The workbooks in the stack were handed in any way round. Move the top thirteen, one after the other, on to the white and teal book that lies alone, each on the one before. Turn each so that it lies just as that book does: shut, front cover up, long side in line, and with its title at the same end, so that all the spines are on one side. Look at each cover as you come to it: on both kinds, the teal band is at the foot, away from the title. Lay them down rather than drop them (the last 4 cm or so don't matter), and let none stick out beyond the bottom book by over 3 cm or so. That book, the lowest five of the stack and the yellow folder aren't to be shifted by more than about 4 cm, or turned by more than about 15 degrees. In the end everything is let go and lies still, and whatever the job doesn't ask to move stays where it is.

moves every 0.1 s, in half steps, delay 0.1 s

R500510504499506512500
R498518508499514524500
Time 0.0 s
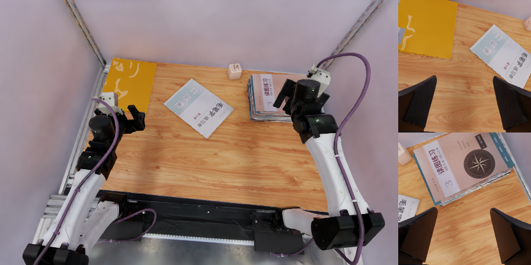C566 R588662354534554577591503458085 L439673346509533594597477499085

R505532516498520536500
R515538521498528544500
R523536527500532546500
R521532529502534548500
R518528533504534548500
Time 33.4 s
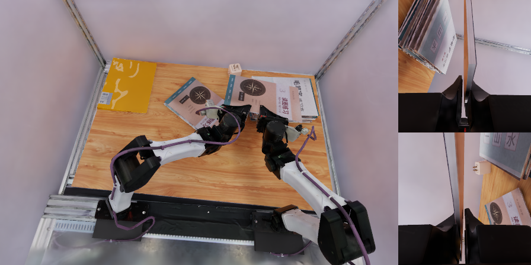C566 R565677357525526593498597474006 L549676357541526587504404527005

R496498500 L500498506
R494496496502498498520 L498498506
R492496492502496498520 L498498506
R486490463500496498538 L496498506
R483486435498498500522 L496488502
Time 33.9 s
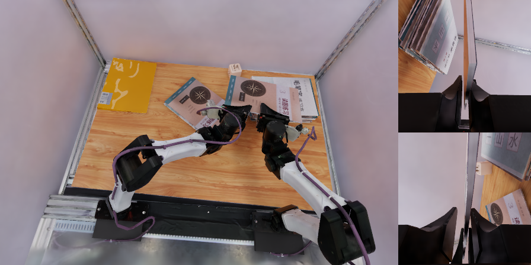C566 R564676357525524594499597475030 L550678358541527587505404528005

R487488429498500500514 L496484502
R494502418494504498516 L484474503504510496495
R500512416492508500515 L472474501504520500495
R507524432490510498511 L470478499502522500495
R520562457472504495500 L450466502504522496495
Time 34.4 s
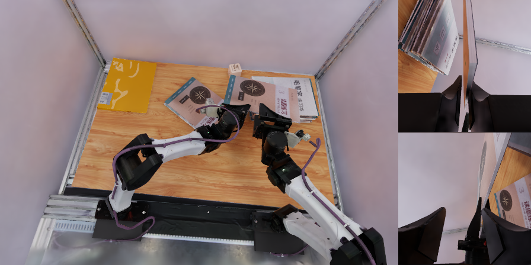C566 R558664346518516597497599484059 L547680360542529586508404528005

R534602490456498490500 L444444501507526488495
R532618505445492488500 L440430497509528484495
R541604514446488492508 L432424505513528479495
R545582520448488498508 L432422509515528477495
R551574522452488500506 L440428503515528477495
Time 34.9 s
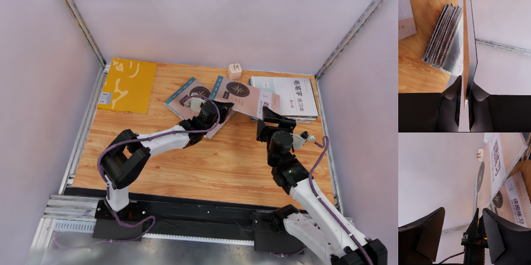C566 R564669347517529594498596471066 L530685366547535581515406532005

R553582520448488500505 L444434501515530479495
R549592518446486500505 L446436498517532479495
R547592516448486502500 L448436496519532479495
R549594514448488502505 L444438499519532481495
R550594510448488504505 L442440499521532481495
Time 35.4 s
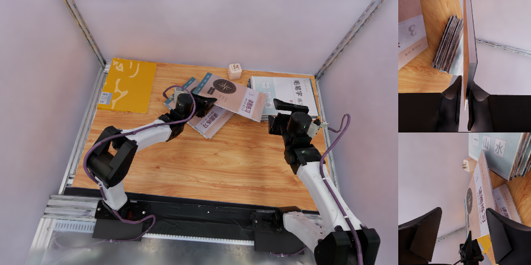C566 R576675355514546588498589454072 L514687372554536576515407533005

R548592508448488504500 L446440494521534481495
R550594506450488506505 L446448494523532483495
R548598504450488506505 L450456492523534483495
R548600502448490508500 L450464494523534485495
R532584491456492508500 L473464487521530485495
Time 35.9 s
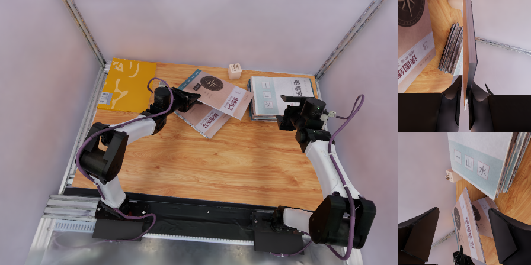C566 R586683362511560579500579439080 L499688377560533573515406530005

R529586487456494508500 L475486487518530489495
R533588482456494510500 L475510487512530491495
R544596490452496510500 L465530490510530494495
R539592484456498510500 L469526489508526494495
R529586479456496510500 L472518491510524494495
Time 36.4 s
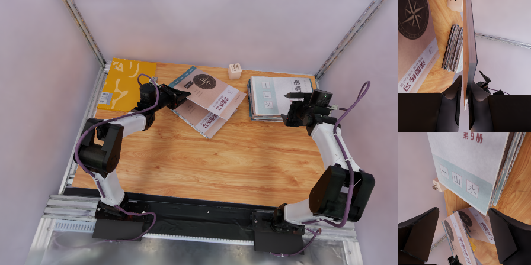C566 R594692368507572569501569428080 L489692381567529569515405526005

R519572475460496510500 L485506487512524491495
R521562479462496510500 L493502484512526491495
R521562473462498510500 L495500486512524491495
R516562465464500512500 L497494488512522491495
R508556460466502512500 L503480488514520491495
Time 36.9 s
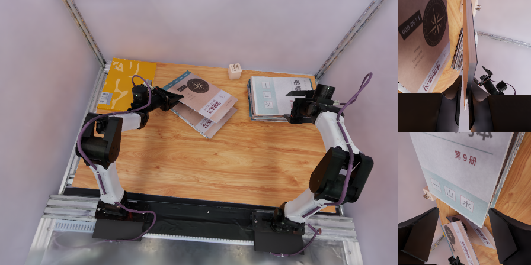C566 R599697373505579562503562421080 L482700383569531565516405528005

R506552462470502511500 L508474490514520491495
R506548464470502509500 L510470492516518491495
R509548468472502509500 L508472494516518491495
R511548467470502509500 L504476496514518491495
R511550467470502511500 L504476498514516493495
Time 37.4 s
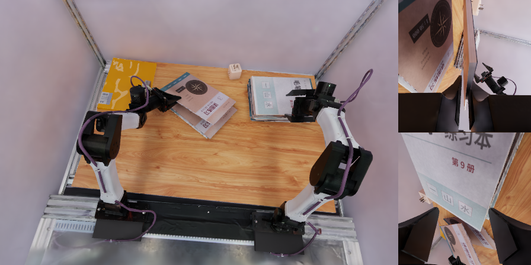C566 R601700374503581558504558418080 L479703383571530563516405527005

R508546464472504511500 L506472496514516493495
R504544460474504511500 L512468491514516493495
R500542454474504509500 L516466489512516491495
R500540456476504509500 L518466489512516491495
R500540458476504509500 L518468489512516491495
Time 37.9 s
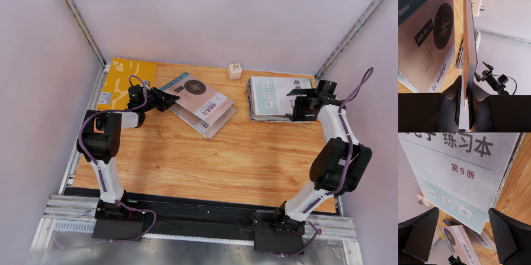C566 R602701375503583556504556417080 L478703384572530563516405526005

R500538458476504509500 L516468489512514491495
R500538460478504509500 L514470489510512494495
R496530466482502507500 L512476491508510494495
R495520476488502505500 L508484494504506496495
R493514484492500504500 L504490498
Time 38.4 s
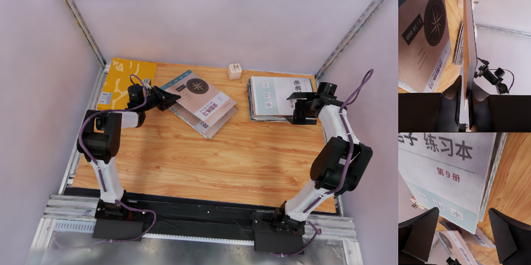C566 R602704371501587550501550413080 L480700383576525560515403521005

R494510490 L502496500
R496508494
R498506496
R500506498
R500506498
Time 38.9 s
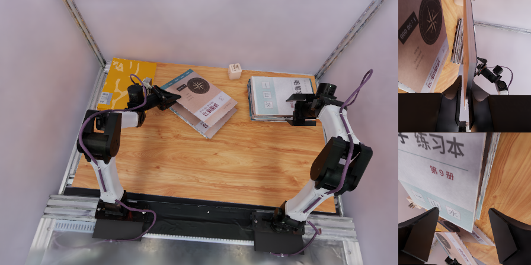C566 R602705370500588548501548412080 L480699383577523560514403520005

R500504498
hold
hold
hold
hold
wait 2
